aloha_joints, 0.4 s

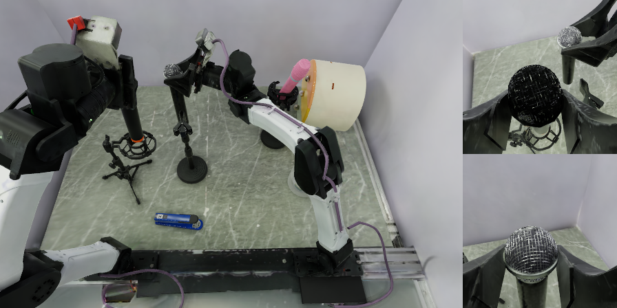R joints 35 125 110 30 -41 11, 448 148 344, 23 96 18, 97 -23 -3, 52. L joints -28 70 106 -53 -20 2, 297 217 461, 96 -10 -27, -14 -98 -13, 50. Camera -124 6 855, 52 -3 -85, -2 -100 2
[-0.496, 1.213, 1.842, -0.923, -0.357, 0.029, 0.58, 0.604, 2.190, 1.911, 0.524, -0.713, 0.191, 0.61]

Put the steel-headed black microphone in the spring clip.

[-0.484, 1.206, 1.841, -0.914, -0.362, 0.027, 0.08, 0.603, 2.193, 1.919, 0.529, -0.718, 0.189, 0.13]
